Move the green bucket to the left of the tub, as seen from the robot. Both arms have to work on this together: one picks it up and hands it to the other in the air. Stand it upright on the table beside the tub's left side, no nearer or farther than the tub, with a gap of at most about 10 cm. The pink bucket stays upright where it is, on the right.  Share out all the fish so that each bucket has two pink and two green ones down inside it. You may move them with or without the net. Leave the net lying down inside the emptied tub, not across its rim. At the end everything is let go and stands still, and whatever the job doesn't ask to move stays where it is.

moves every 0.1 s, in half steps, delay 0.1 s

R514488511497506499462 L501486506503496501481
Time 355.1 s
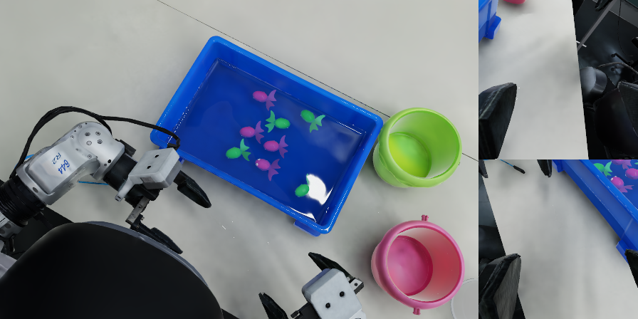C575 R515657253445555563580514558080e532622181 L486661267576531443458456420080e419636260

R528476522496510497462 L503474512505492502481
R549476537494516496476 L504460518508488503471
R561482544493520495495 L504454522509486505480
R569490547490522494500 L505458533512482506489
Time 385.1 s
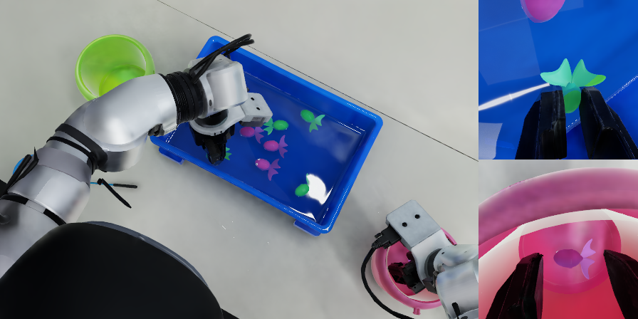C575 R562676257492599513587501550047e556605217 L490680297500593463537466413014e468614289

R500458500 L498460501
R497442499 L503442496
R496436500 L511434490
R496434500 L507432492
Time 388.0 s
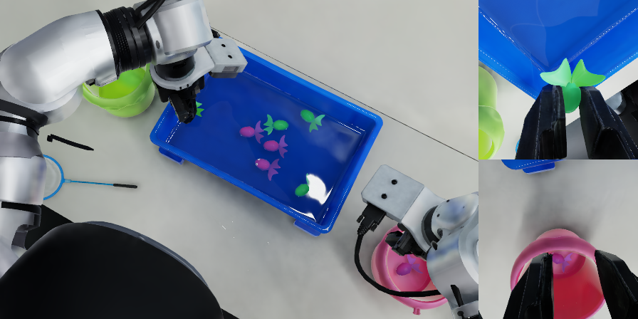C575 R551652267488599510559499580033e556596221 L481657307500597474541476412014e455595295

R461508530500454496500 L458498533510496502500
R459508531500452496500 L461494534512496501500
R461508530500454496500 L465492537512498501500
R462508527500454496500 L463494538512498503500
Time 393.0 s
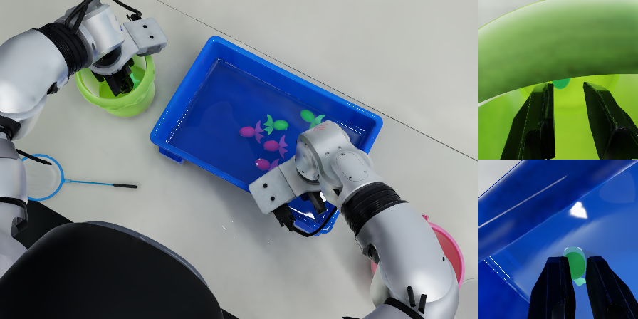C575 R525679285497599489455508589014e541612250 L453678329500600498551498414025e443606295

R500500500500500500495
R500482500500500500506 L501480502
R500462500 L500460500
R498442501 L501446497
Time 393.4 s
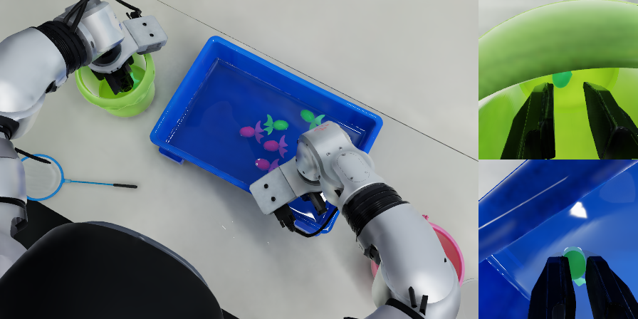C575 R526678284498599489455508589014e542612250 L454675329501600499551499414025e442604295

R493434503 L499444494
R495432503 L499442494
R494434501 L499442494
R492432502 L498442496
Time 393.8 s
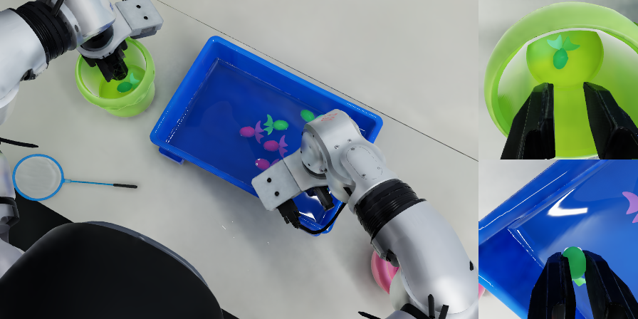C575 R526667285498599489455509589014e544606249 L454664329501600499551498414025e440597295

R494432501 L495442498
R494454501e503464501 L496466497
R496476500e501476502 L495488498
R496492500
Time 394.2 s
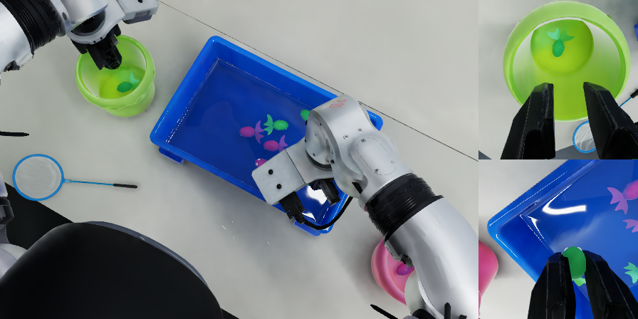C575 R526658285498599489455509589014e545601248 L454656329501600498551498414025e439592294

R496498502
R497496504
R497496504
R497496504
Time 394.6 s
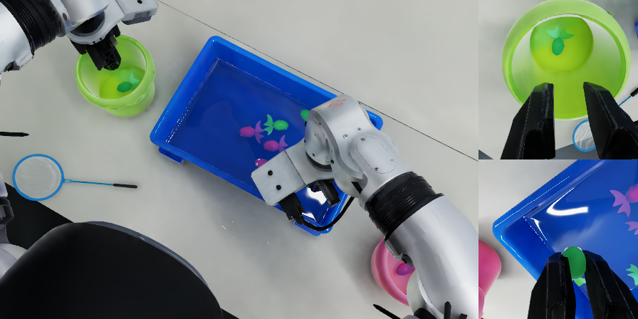C575 R526658284498599488455510589014e545600249 L453656329501600498551498414025e439592294

R499496503
R499498503
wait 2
R514496493502506499500 L522498494501506497505
R528494484502512499500 L543496488502512495505
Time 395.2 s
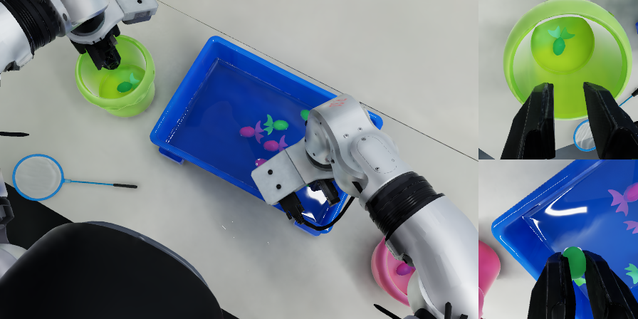C575 R526658284498599489456509589014e546599248 L454656329501600498551498414026e439592294

R541492474503518501500 L566496480503518492505
R545494469503520501500 L582494476503522488500
R545496465503522501500 L585496473503524488500
R547494464504522500500 L586500472503524488500
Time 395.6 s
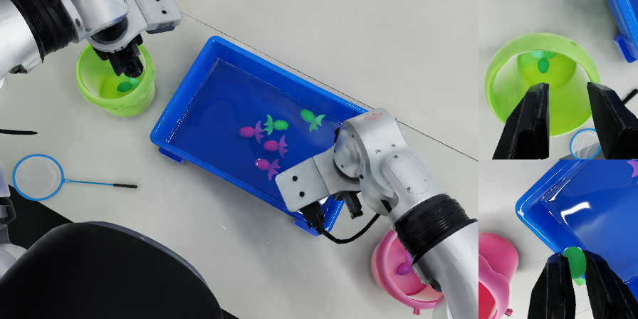C575 R534656280497600492466507594014e550597242 L463656326504600500542498409031e441592294

R546494462504522500500e520478453 L587504469501524488500
R544496461503522501500e515478453 L586508467500524487500
R542498458500522500500 L579514466501522488500
R545500454500522500500 L580518464502522486500
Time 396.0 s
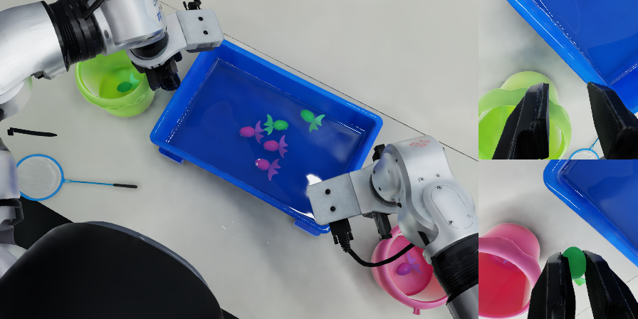C575 R543653274497600496481503598014e554593233 L477657321510599500528497404031e446593295

R545500454500522500500 L579524462502522486500
R543504451500522500500 L577528461502522486500
R524506466498514501500 L550518474500516491500
R521508470498512501500 L544514477500514491500
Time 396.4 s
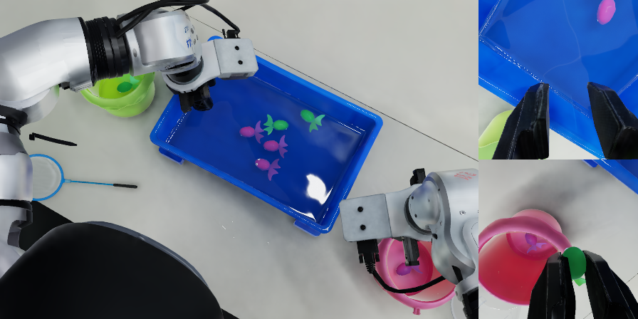C575 R552652267498600499495501600014e555591224 L489662315516599500516497401031e450597296

R521510470498512501500 L544516477501514493500
R527508465500516500500 L550518474503514492500
R515508475498508501500 L532508487503508492500e511520499
R512510479498506501500 L527506487501506493500e506518499
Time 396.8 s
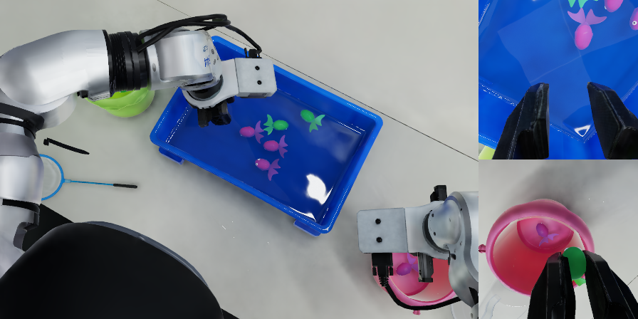C575 R556652263498600500502500600014e555590219 L496666312519598499509497400031e453599295

R512512479498506501500 L525506488502508495500
R513512476498508501500 L528504489502508495500
R510512480496506502500 L524504491502508495500
R508512480496506502500 L523504489500506496500
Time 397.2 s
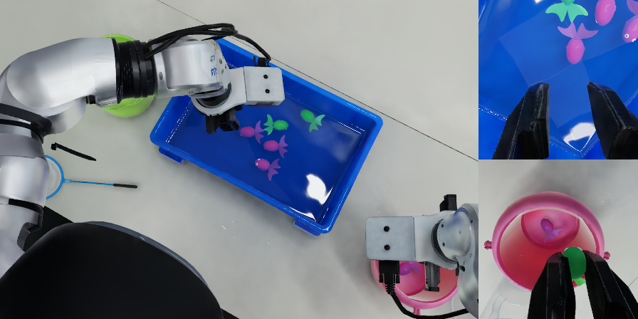C575 R558652261498600502506498600014e555590217 L499667310521598499505498400031e455602295

R509512482496506502500 L522504490500506496500
R511510481498508501500 L521504488500506496500
R511510481496506502500 L520504490500506496500
R507510483496504500500 L516502492
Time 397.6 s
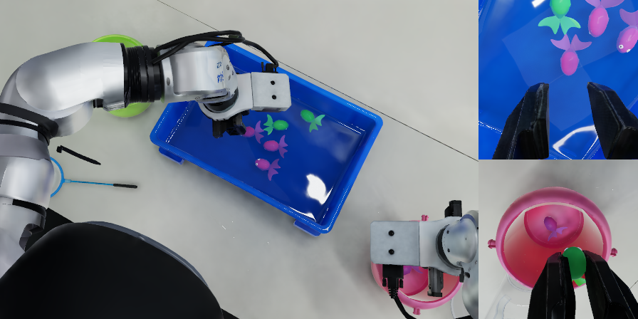C575 R559653260498600502509498600014e555589216 L501669309523597498503498400031e456603295

R503510488 L511500495
R503508488 L506498495
R503508488 L506498495
R504508489 L505498496
R502508490 L506498495
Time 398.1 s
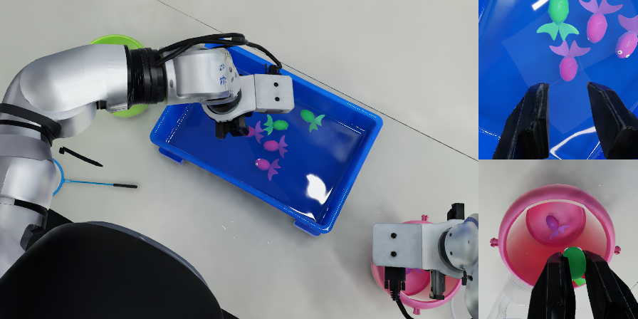C575 R559653259498600502509498600014e555589215 L502669309523597499502498400031e457604295

R503506492 L505498496
R502504495 L503498496
R501502497 L503498496
hold
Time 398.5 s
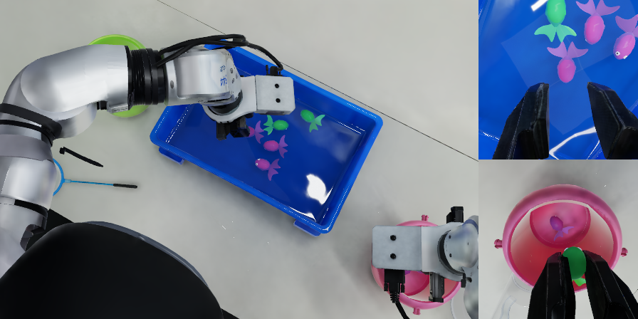C575 R559654258497600501510500600014e555590215 L503669308524597498501498400031e457604295

hold
hold
R501524497 L503510501
R500546496 L504522500
R501560497 L505532502
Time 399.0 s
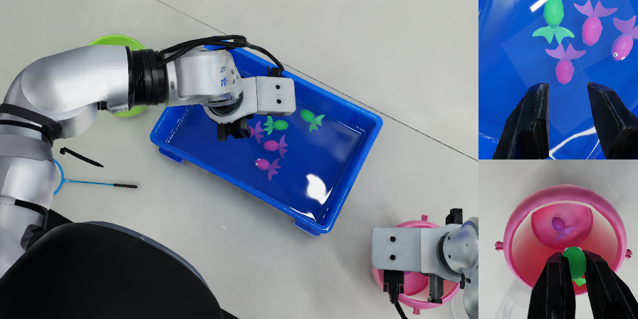C575 R559656257497600500510500599014e555590216 L503670308524597498501497400031e457604295

R501560502 L504536503
R503560501 L500536504
R504560503 L501536502
R504556503 L499532503
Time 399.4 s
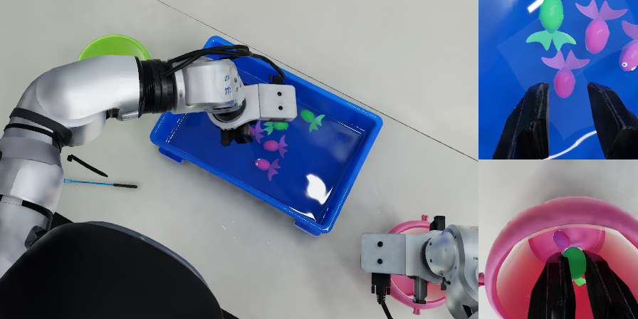C575 R559667257497600500510501599014e556595219 L504675307525597497501497400031e459608294

R504550503 L499530503
R504534500 L497526504
R501522502 L498522501
R501510502502500499514 L498514501501502502495
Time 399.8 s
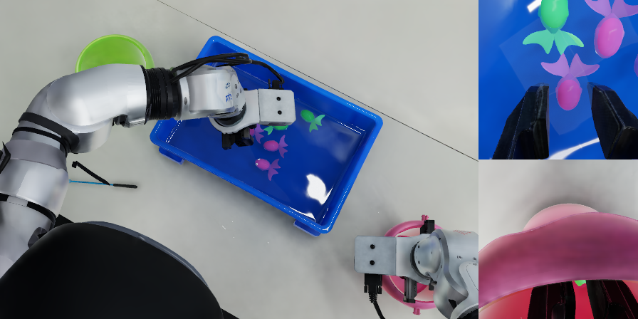C575 R559675257497600500511500599014e556599222 L505680308525597498502498400031e460610293

R501504502502500499512 L496508502501502502495
R501502502500498500507 L496504500501502502492
R500502500 L497504499501500502492
L496504500501500502492
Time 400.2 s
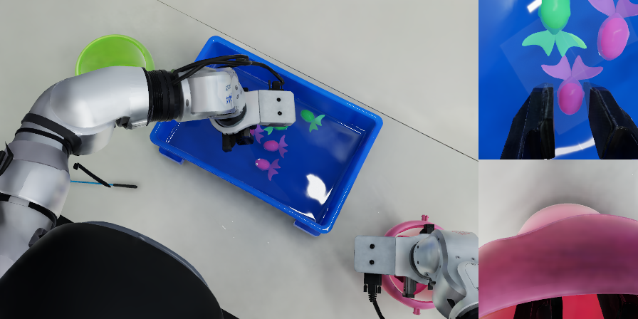C575 R560676257498600501511500599025e556600222 L505681308525597498501498400023e460611293

L496504500501500502492
L499502498501502502492
L497502499501500502493
L497502499501500502494
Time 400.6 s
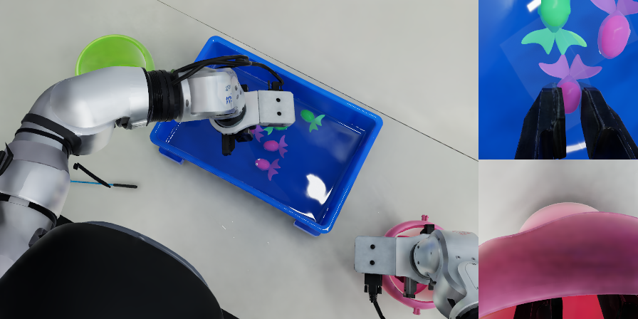C575 R560676257498600500511500599025e556600222 L504681308524597498501498400014e460611293

L499502498500500500495
L500502500500500500495
R498478501 L500482500500500500506
R500458500 L498460501
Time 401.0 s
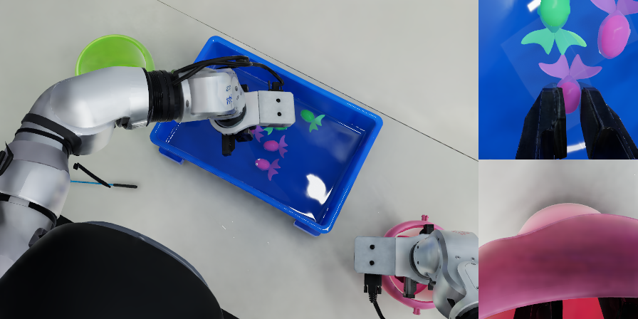C575 R560676257498600501510500599025e556599222 L504681308524597499501498400014e460611293

R498440501 L500442496
R498436501 L506434495
R494434501 L506432495
R496434500 L505432497
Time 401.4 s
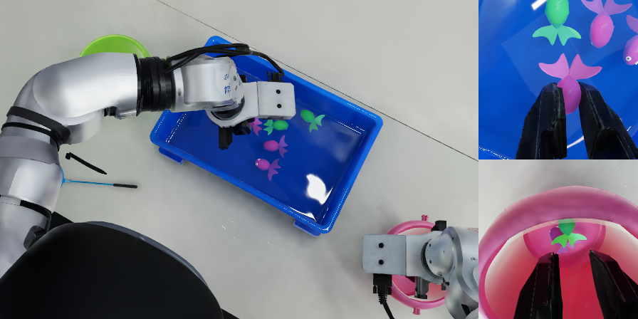C575 R561667257499600501509499600025e556594219 L503672308523597500501499400014e458605294

R492434502 L505432496
R494434501 L505432496
R494456501 L505454496
R496478500 L505476497
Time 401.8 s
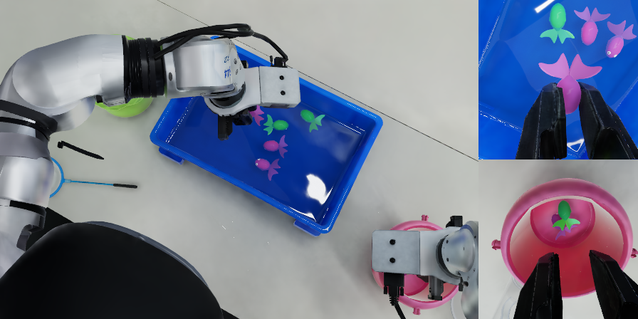C575 R561656257499600501510499600025e555590215 L503661309523597500501500400014e457599295

R496492502 L505490497
R496494502 L506490499
R497494504 L506490499
R499494503 L507492501
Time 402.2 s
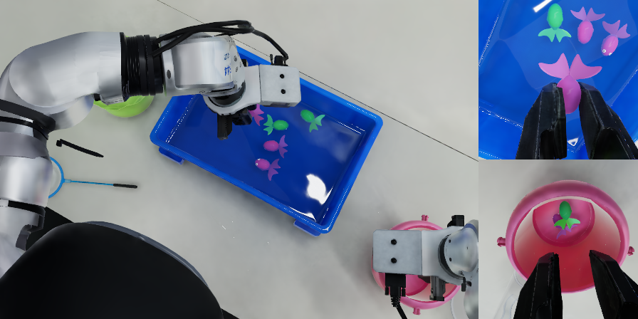C575 R560655257498600500509500600025e555589215 L503660308523597499501499400014e457598295

R499496503 L505494502
L504496503
L503496501
hold
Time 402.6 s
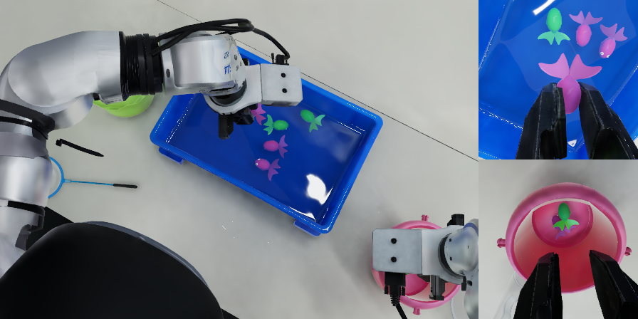C575 R560654257498600500509500600025e555589215 L504659308524597499501499400014e457598295

hold
hold
hold
R490496516504512505526 L486498509499496503500
R478494533509522509526 L475496517499494503500
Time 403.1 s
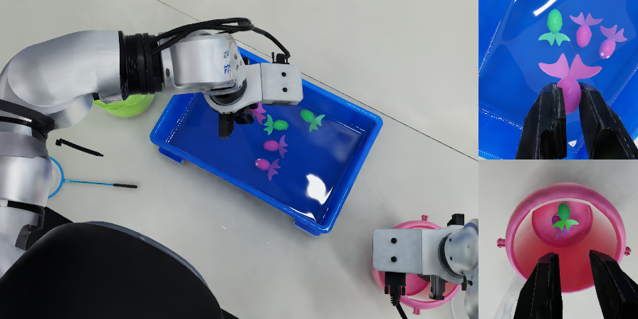C575 R560654257497600501510499599031e555589215 L504659308524597499501498400014e457598295

R463494549513532514515 L461496525500490504500
R456494557516536515500 L455498526499490507500
R456496561519540516500 L452498525499490507500
R456500561517540516500 L451498528500490509500
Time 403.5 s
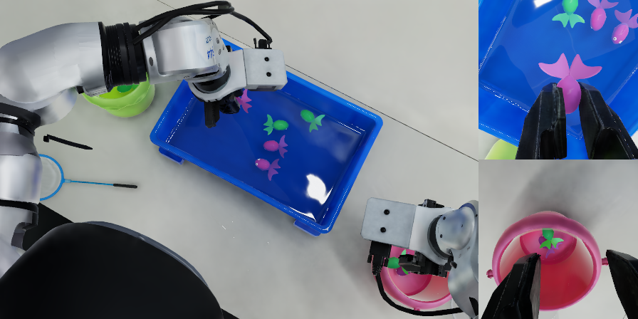C575 R554653265491599508530495595051e555590218 L498658312522597499508497400014e453596295

R456504561517540516500 L450498526500488509500
R455508559516540515500 L450498526500488509500
R456508557516540515500 L447496528499488507500
R455510555516542515500 L447496528499488507500
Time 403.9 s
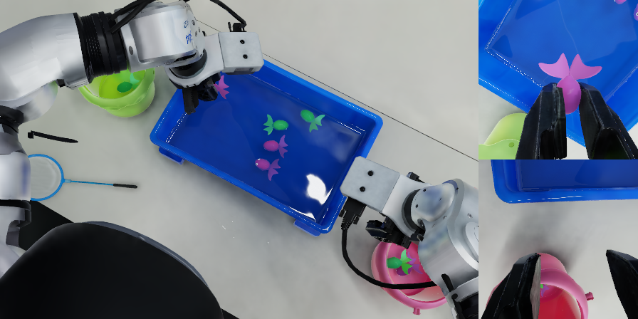C575 R546654275485597520552490585051e555593225 L490657317519598500515497401014e449595295

R455510555516542515500 L449496527499488507500
R457512554518542514500 L449498527500488509500
R459514553518542514500e493550528 L448496525500488509500
R459516553518542514500e491556527 L445496524500488509500
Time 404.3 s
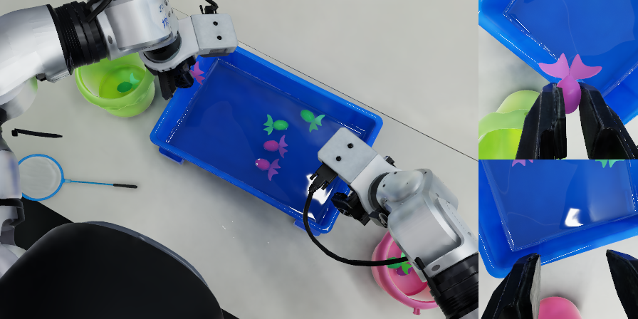C575 R537657283482593532572490569051e555598231 L481656321516599500523496403014e445593295

R457516554518540514500 L445498524500488509500
R461512557519542513500 L445498524500488509500
R461516552519542513500 L442500523500488509500
R454516551520540515500 L440500522500488509500
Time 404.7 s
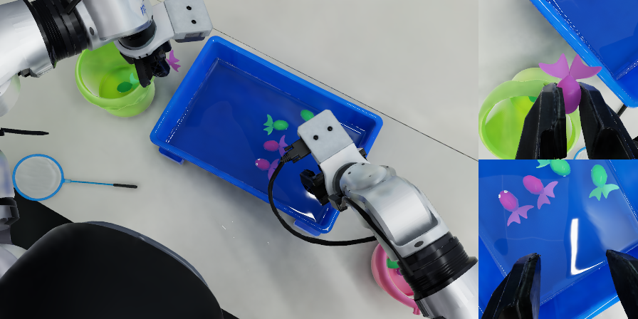C575 R528662292483588544587492549051e552608235 L472655325512599500530497405014e442592295

R474506534515528508500 L460502515501492506500
R477504531512524507500 L464502513501494506500
R475506532512524507500 L464504513501492506500
R466510532513524509500 L460504515499492507500
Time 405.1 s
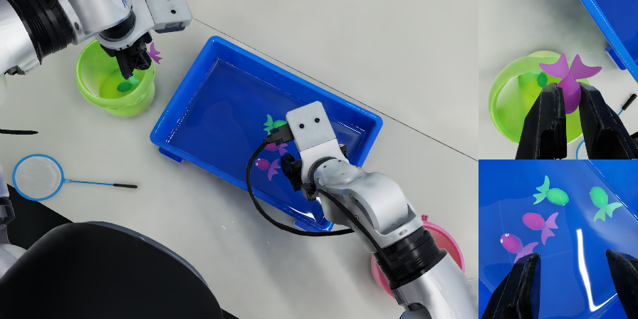C575 R523665297487584553595495532051e549616238 L466654327510600500535497406014e439592294

R484502521511518504500 L471504509500494504500
R487500519508514503500 L472506507501496506500
R484500519508512503500 L474508506501496506500
R481504516506512504500 L476510505499496507500
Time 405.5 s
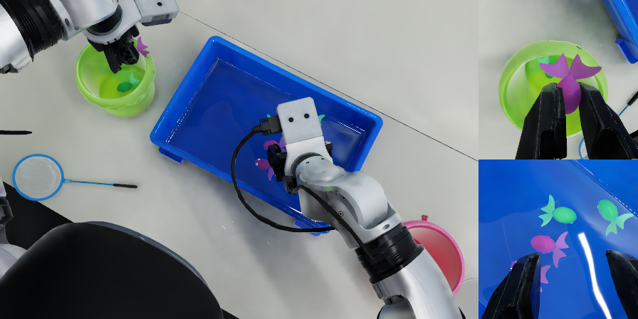C575 R519667301490581558598497521051e545620239 L462654329509600501538498408014e438592294

R485502514508510503500 L476510505498496505500
R485500514506510504500 L476510505498496505500
R483500515508510503500 L478510504498496505500
R485500514508510503500 L476510505501496506500
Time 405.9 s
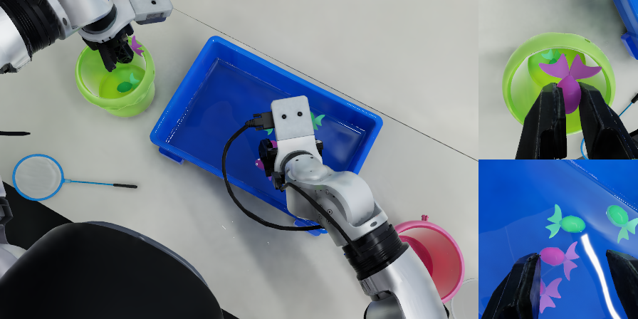C575 R517668303492579560599499515051e543623240 L459655330508600501540498408014e438592294

R487500511505506502500 L479510503500496504500
R493496508 L483508502
R494496505 L488508499
R493494503 L488506499
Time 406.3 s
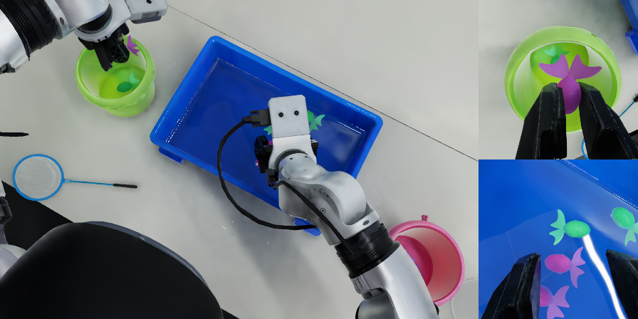C575 R515669304493579561599501511051e542625240 L458655330507600501541497409014e437592294

R493494503 L488506499
R493492503 L490506498
R493494503 L491506500
R495496503 L494504501
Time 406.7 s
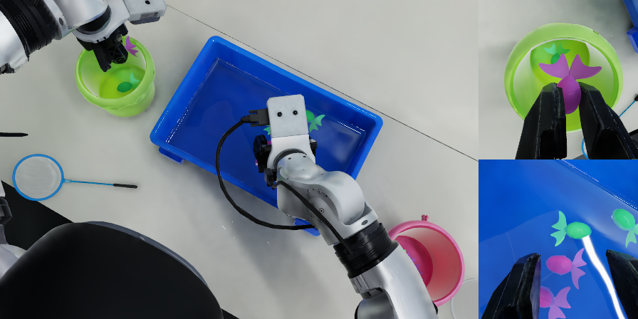C575 R515669304493578562599500511051e542625240 L457655330507600500541498409014e437592294

R498498501
R498498501
hold
hold
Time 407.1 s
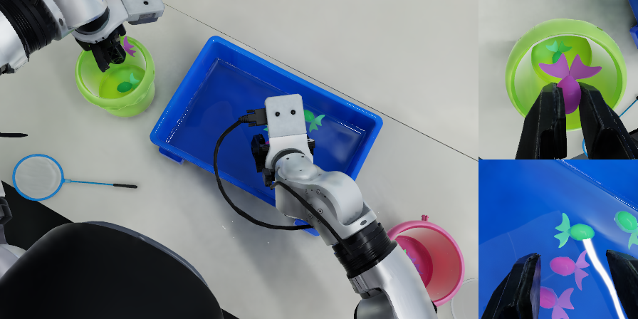C575 R514668304493578562599501511051e541625241 L457656330506600500542498409014e437593294

hold
R500510500498506501500 L502522499
R500520500495512503500 L502544499
R500532500493516503500 L504556500
R504538498493518503500 L508554503
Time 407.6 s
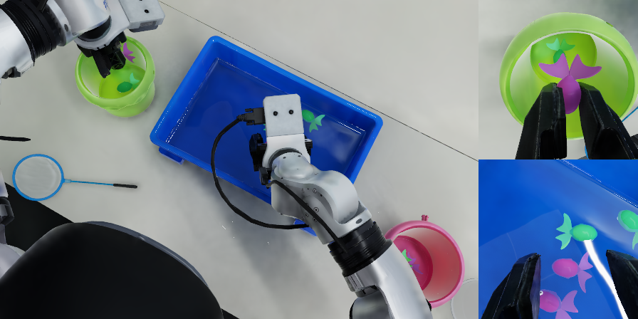C575 R514670304494578562600501508051e540626241 L455661330504600500542498409014e438595294

R502538499495512503500 L509554505
R504538498496506502500 L509556505
R504536498 L509550505
R498536496 L504544505
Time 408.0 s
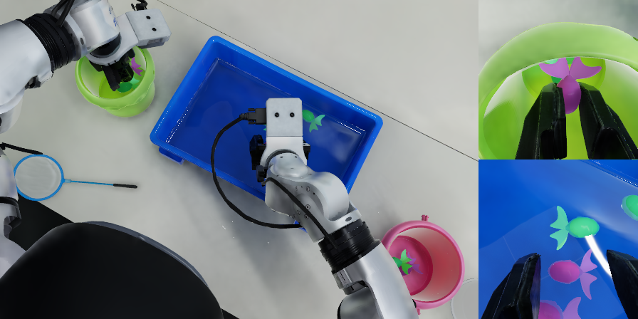C575 R514676305498580560600502500051e538628241 L456672330504600500541498409014e440602295

R498530496 L503528505
R498524496 L503518505
R497516495498498501495 L504506503502500499514
R496510495498498501495 L503502501500500500512
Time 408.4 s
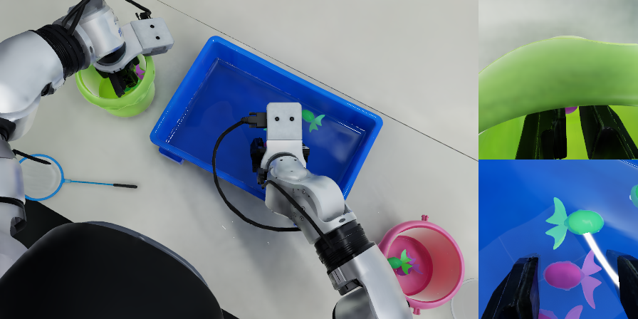C575 R515679305498580560600502499050e537630241 L456677330505600500541498409016e442606295

R495508494498498501492 L502500499499498498507
R496508495498498501492
R496508495498498501492
R496506495498498501492
